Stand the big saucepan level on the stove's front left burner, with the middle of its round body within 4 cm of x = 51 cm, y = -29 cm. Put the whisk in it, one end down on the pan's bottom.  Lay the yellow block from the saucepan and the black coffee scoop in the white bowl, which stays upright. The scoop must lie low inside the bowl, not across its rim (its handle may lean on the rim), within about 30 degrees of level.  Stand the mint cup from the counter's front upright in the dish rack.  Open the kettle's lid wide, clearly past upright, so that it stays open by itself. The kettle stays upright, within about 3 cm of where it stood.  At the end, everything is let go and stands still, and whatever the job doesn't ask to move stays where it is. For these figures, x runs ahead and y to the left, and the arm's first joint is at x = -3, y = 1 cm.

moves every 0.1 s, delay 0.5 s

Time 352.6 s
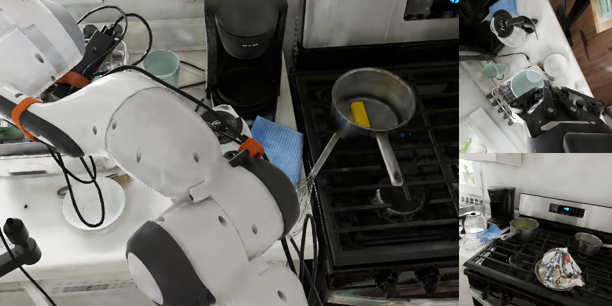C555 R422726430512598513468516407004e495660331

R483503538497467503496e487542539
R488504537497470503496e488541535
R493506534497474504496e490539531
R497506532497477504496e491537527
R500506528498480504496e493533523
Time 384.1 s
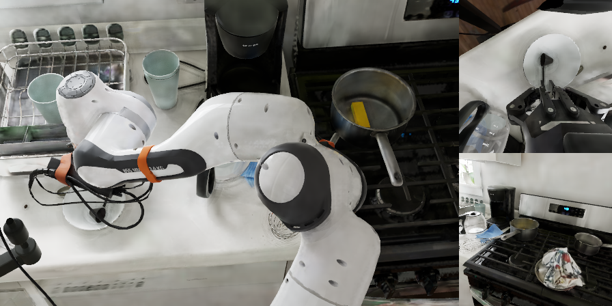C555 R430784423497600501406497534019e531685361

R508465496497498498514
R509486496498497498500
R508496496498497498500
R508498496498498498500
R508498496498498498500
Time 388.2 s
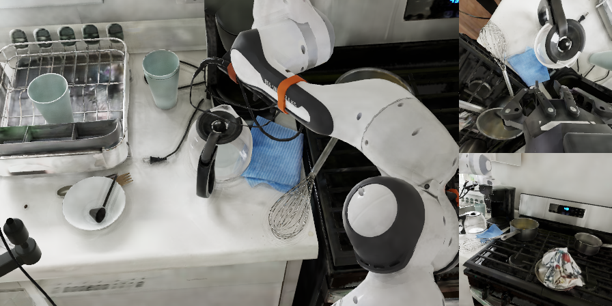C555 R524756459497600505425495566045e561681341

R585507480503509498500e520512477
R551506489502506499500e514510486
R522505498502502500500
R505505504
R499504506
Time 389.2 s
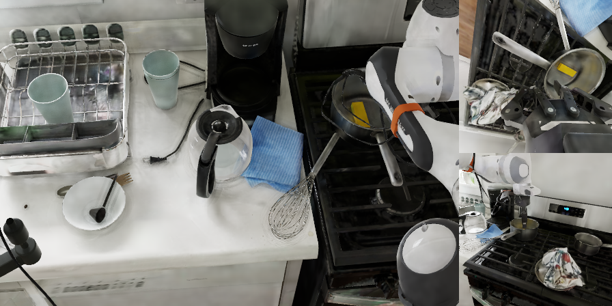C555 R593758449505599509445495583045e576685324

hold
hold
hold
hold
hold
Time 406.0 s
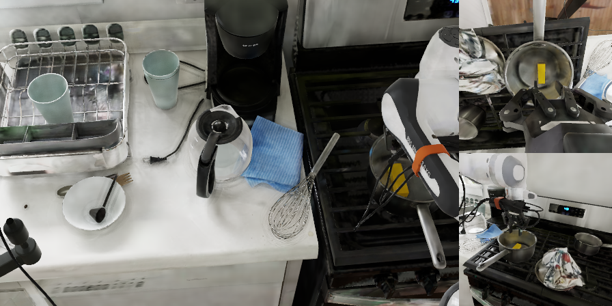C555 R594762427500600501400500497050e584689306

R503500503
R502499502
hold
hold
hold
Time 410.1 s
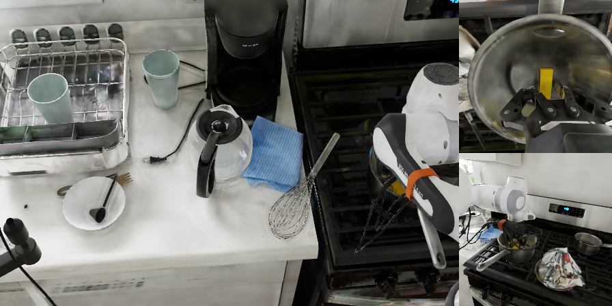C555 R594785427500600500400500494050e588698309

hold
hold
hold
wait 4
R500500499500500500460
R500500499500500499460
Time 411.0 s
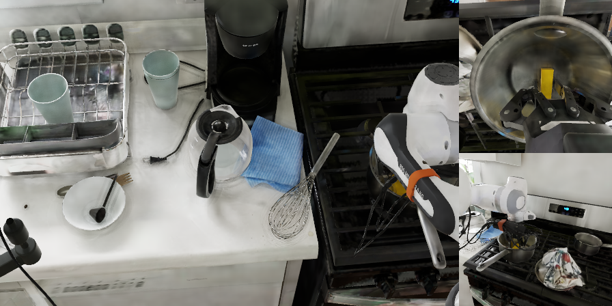C555 R594785427500600500400500494050e588698309

R500500499500500499460
R500500500500500499463
R501500500500500499473
R502500500500500499473
R502500500500500499473
hold
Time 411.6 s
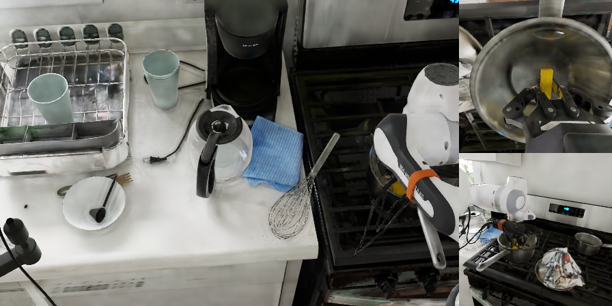C555 R594785427500600500400500494028e588698309

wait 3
R501482500
R500464500
R500442499
R500427497
R495419496497500501490
R491417496497500501490
R493441496496499501490
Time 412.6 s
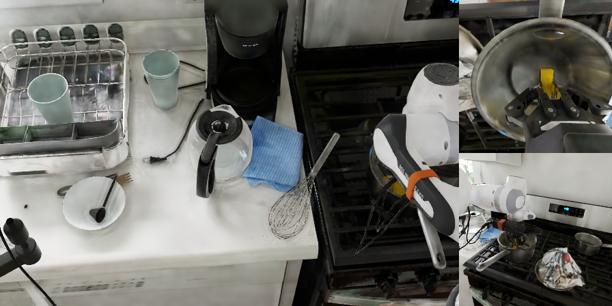C555 R594783428501600501400501493027e587696308

R497465495496499502490
R501486495497499502490
R503496495497498504490
R503498496498498504490
R503498496498498504490
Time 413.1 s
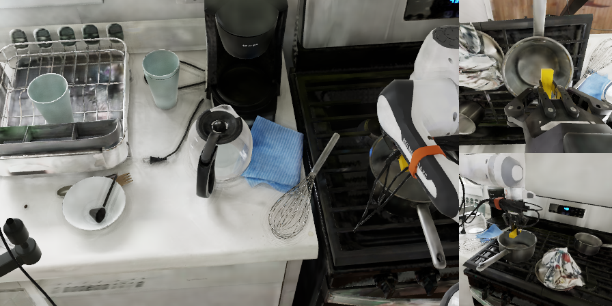C555 R591756429502600503400502495027e583689307

R503498498498499504490
R501498500499499503490
hold
R498501503
R497502503
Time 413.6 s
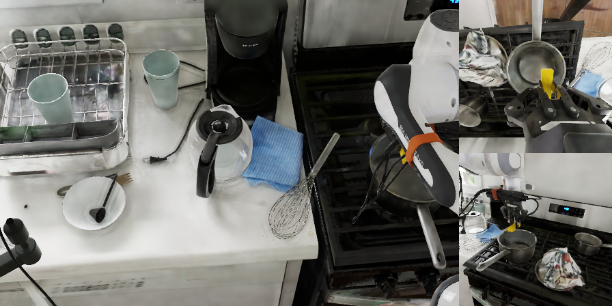C555 R591753428503600501400503494027e581685307

R498502502
R499502501
hold
hold
hold
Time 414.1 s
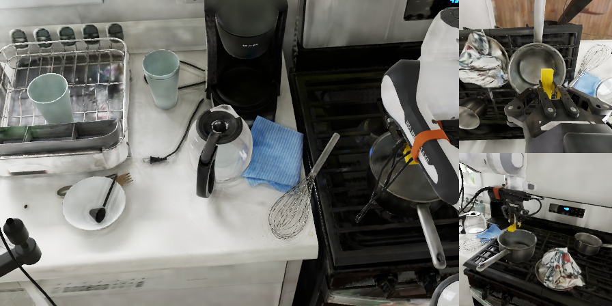C555 R592752427500600500400500493027e581686307

hold
hold
hold
R497499502e499499501
R486499508500502499490e498499507
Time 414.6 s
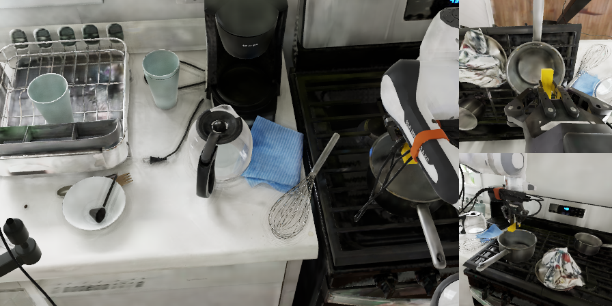C555 R591753427499600500400499493027e582686309

R468499518500503500490e495498516
R445499529500505500490e492497527
R421499538500506501490e488496537
R400499542500508502490e482495545
R383499542499509502490e476493551
R370499538499510502490e470491554
R359499532499512501490e463489555
R401499521499510500490e470489538
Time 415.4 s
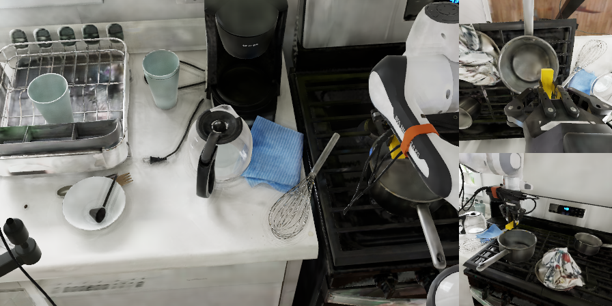C555 R580753434499600500400499495027e580687315

R397498514499510500490e465487537
R388496506499512500490e459486535
R366495497499513501490e451485538
R398496496499510499490e459485528
R391497487499510498490e453484528
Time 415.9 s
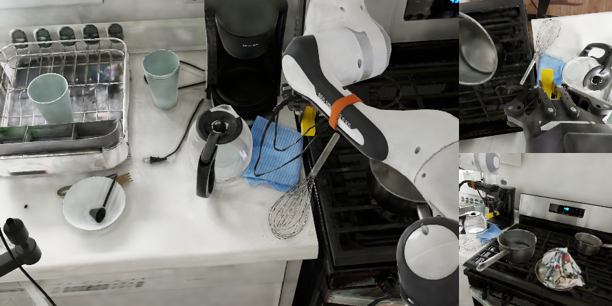C555 R536753446495600498400495502027e573687331

R389496478499512498490e449483524
R376495467498513499490e444484524
R371495457498513498490e439483522
R378496451498512498490e438483518
R393495450499512497490e442483512
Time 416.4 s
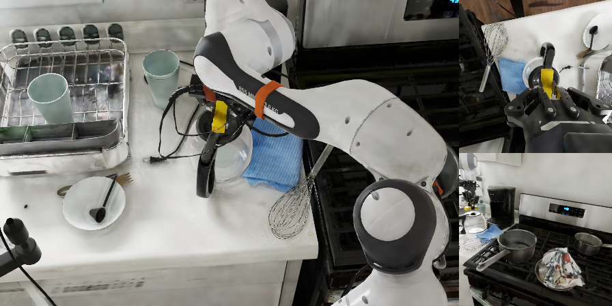C555 R487753446493600496401493512027e557686348

R412495452499511498490e450484506
R431495459499510498490e459486502
R450497468499509499490e469487498
R469498480500508499490e479489497
R485499491500506499490e488490495
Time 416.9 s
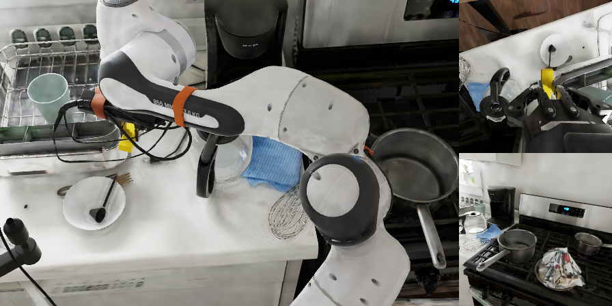C555 R439751428492599493403494524027e539684358

R496499499500505500490
R500499502500504500490
R501499502501504500490
R500499500501503500490
hold
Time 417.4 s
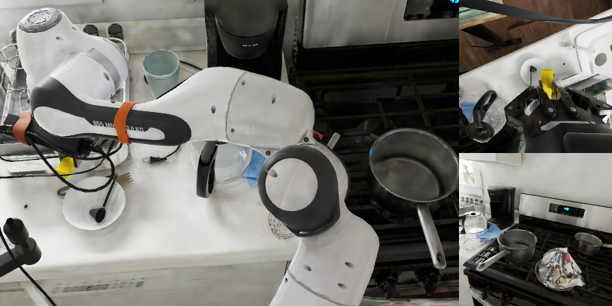C555 R418750415493599492405496530027e527682360

hold
hold
R502501499
R502502498
R501502498
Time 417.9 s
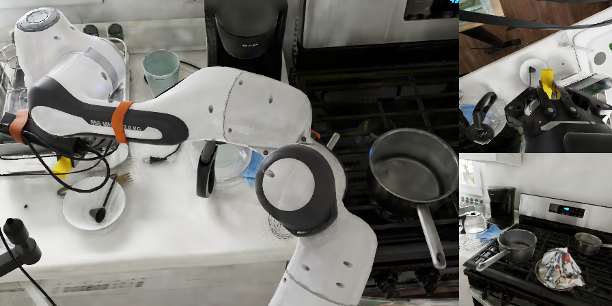C555 R418750415492599491405495532027e526681360

R501502499
hold
hold
hold
hold
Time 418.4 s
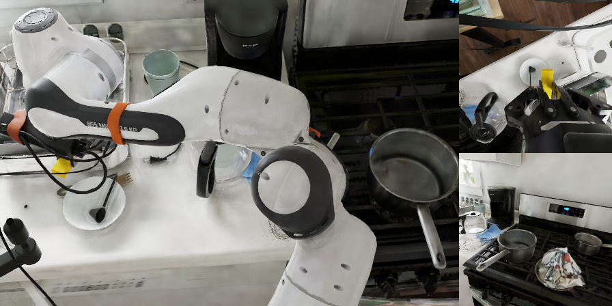C555 R418750415493599493406496533027e526679359

R498499499
R498499499
R498514499
R498529499
R499531499
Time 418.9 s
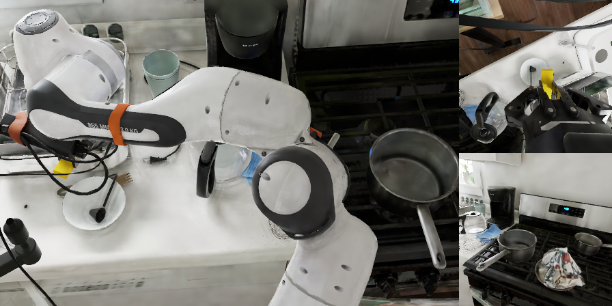C555 R418750416493599493406496534027e526679359

R499539501
R498543502
R497539502
R495543501
R494546500
R492541500
R491544499502500499490
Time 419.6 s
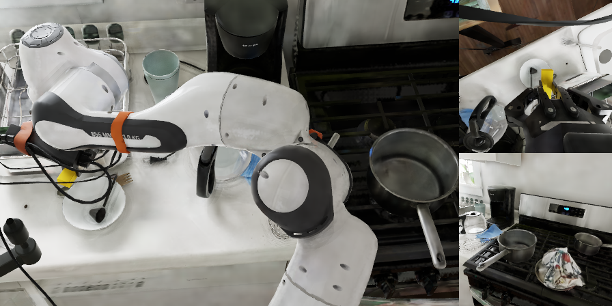C555 R419760415493599492406496534027e527681360

R490546499504500497490
R490537499504499497490
R489530498503499497490
R490523499503499498490
R490519500503499499490
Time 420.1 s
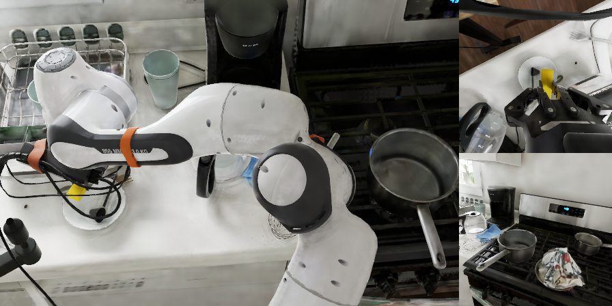C555 R421773416493599492406496534027e528684362

R491517500
R491514499
R490512498
R490510498
R490510498
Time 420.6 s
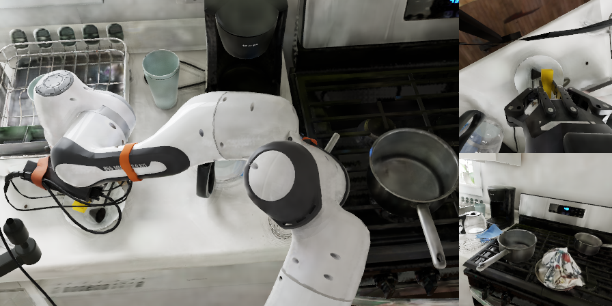C555 R420785416497600496406499534027e526687364

R490509498
R489508498
R489507498501500500514
R489507498501500500510
R490506498500500500510
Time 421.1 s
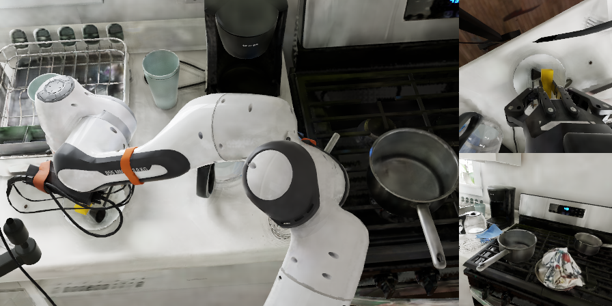C555 R421787416497600496406498533027e525688365

R493505499
R496502501
R499500503
R500499503
R501499502
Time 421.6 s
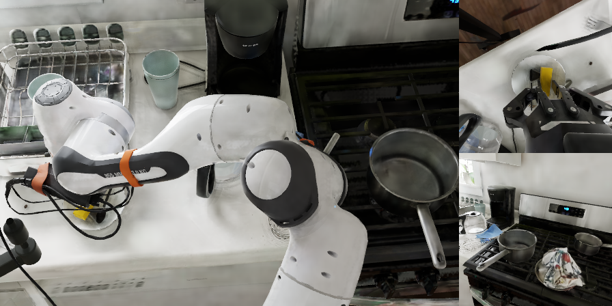C555 R420788415497600497406498533036e525689365

R502499500
R502499499
R502499499
R502481499498499501500
R502463499495499503500
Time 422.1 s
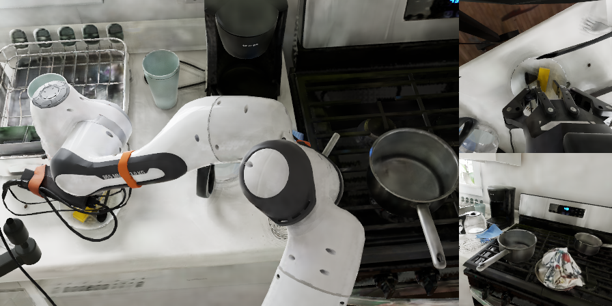C555 R418789415496600497406498534037e524690367

R504441498495499504500
R508425498496499503500
R521420499497498502483
R533421500499498500483
R530444499500498499486
R524467498
